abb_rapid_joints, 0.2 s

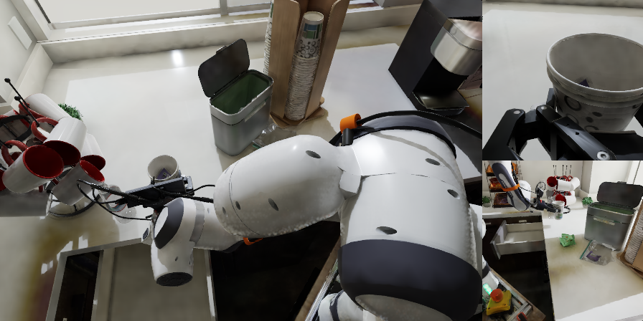R joints 19 8 -2 -135 -110 125 -36, 621 22 128, 76 -58 -30, -60 -80 0, 77. Camera 183 229 789, 36 -47 -81, -81 -59 -1
MoveAbsJ [18.8,8.2,-1.6,-135.3,-110.0,124.6,-35.9], vmax, fine, tool0;
g_MoveTo 76.8;

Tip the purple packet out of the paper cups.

MoveAbsJ [19.1,8.5,-1.4,-135.1,-109.0,124.2,-36.1], vmax, fine, tool0;
g_MoveTo 76.7;
